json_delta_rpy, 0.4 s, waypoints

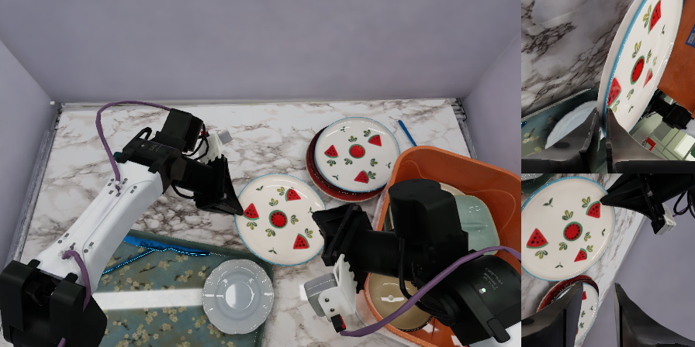R 329 -101 243, 30 74 -61, 48 43 76, 31. L 416 43 115, 5 -67 -74, -4 -74 67, 7. Camera 159 -2 772, 45 -1 -89, -1 -100 0

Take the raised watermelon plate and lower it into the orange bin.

{"right": {"position": {"x": -0.2, "y": 0.2, "z": 0.0}, "grip": 0.35}, "left": {"position": {"x": -1.0, "y": -1.6, "z": -9.1}, "rotation": {"roll": -0.9, "pitch": 1.5, "yaw": 0.0}, "grip": 0.00}}
